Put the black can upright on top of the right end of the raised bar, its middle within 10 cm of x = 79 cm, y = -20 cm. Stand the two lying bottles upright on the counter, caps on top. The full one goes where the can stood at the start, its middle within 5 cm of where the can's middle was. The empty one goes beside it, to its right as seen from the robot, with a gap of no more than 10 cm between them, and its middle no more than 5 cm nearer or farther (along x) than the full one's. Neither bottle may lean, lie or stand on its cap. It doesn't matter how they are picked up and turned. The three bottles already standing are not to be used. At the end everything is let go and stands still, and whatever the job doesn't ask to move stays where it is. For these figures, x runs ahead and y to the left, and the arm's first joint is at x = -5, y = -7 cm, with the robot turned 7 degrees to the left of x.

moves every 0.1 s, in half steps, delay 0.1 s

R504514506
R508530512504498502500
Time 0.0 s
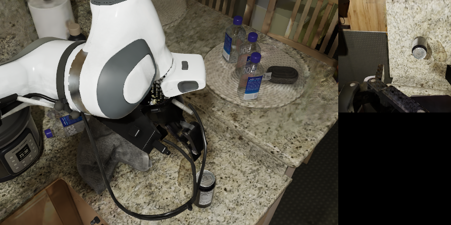C548 R507645356526597498431520569088e429563256

R516558524506498502500
R523580534509496504500
R532606542513496505500
R540624550515496506500
R543636553515496506500
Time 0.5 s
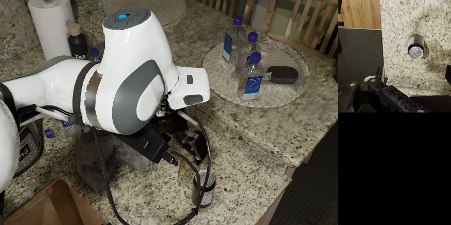C548 R510658362525597504429515568088e434561263

R544640556514494508500
R546640556514494508500
R547640557514492508500
R546630555512494507500
R543620551512494507500
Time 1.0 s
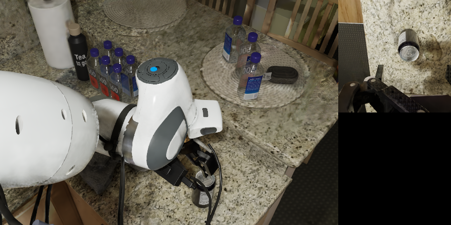C548 R516684371520597513426506567088e449558280

R539598547511494505500
R538580544509496504500
R532556537508496501500
R528538531506496501500
R523520523
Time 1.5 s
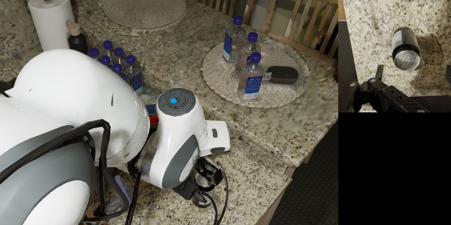C548 R520700377516597518424501565088e461560295

R520506515
R518498510
R514494508
R515494506
R513494505
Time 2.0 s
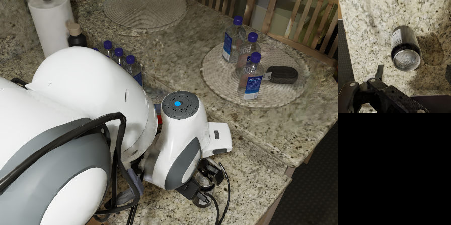C548 R521701378516597519424500564088e463561298

R511496505
R507498503
R504500502
hold
hold
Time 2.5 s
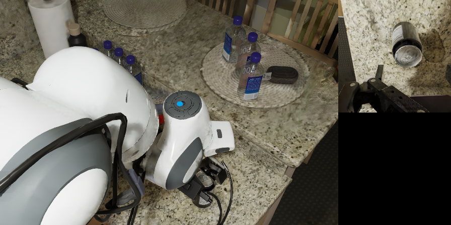C548 R522700379517597520423500564088e464561298

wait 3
R503516503
R506532507
R511560511
R514582517
R513570514
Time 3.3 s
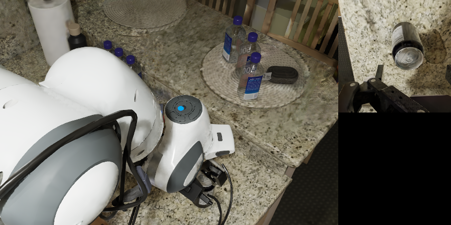C548 R523704379517596520423500564088e466562301

R512572518
R508564521
R506558522
R505552519
R502536516
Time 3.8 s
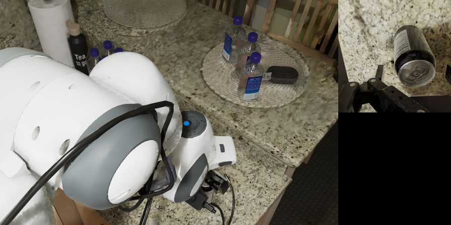C548 R526718381516597520423500564088e474569312

R501530513
R501524513
R499520513
R497520512
R498520510
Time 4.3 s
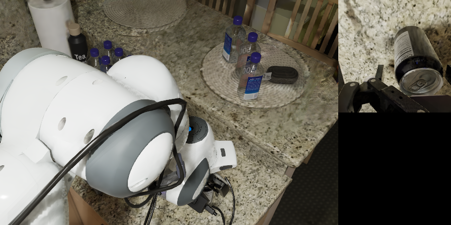C548 R527723382516597520423500564088e478572316

R498520510
R498520510
R496514509
R494508508
R492502508
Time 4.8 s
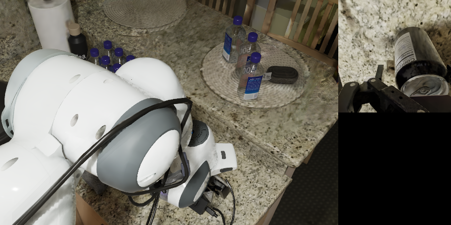C548 R528726383516597520423500564088e479575319

R493500506
R494498504
R497498503
hold
hold
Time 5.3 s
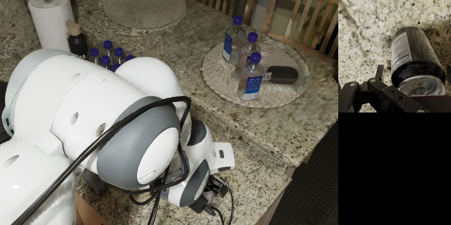C548 R527726384517597520423500564088e479575319

hold
hold
R499498497500500500460
R498498499500500500460
R498498499500500500460
